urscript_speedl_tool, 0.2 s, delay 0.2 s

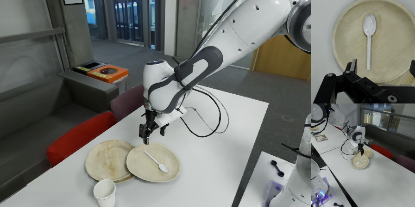R -3 561 636, 0 100 -4, -75 -2 -66, 88. Camera 727, 0 51 86, 100 0 0

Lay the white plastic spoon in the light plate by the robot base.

halt
